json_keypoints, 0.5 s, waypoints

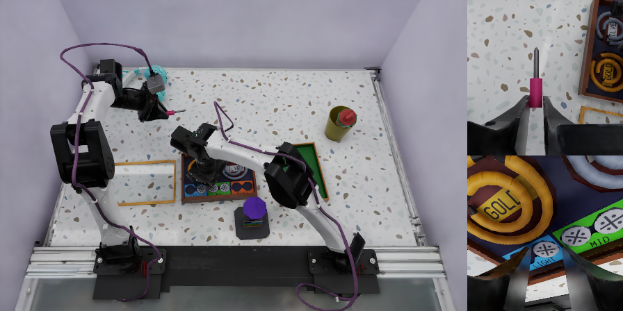R 232 107 26, 6 -3 -100, -50 -87 -1, 40. L 429 227 145, 23 -83 -51, -96 -27 2, 14. Camera -170 24 964, 48 -1 -88, 0 -100 1
{"right": {"points": [224.3, 109.9, 145.7, 246.9, 132.6, 26.3, 217.1, 80.7, 25.8]}, "left": {"points": [401.8, 326.1, 206.0, 412.7, 222.1, 144.9, 445.1, 231.3, 144.2]}}

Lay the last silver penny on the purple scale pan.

{"right": {"points": [228.0, 103.7, 173.3, 250.0, 127.6, 54.0, 220.3, 75.4, 53.2]}, "left": {"points": [403.6, 326.1, 206.3, 419.5, 223.7, 145.1, 438.8, 228.9, 144.6]}}
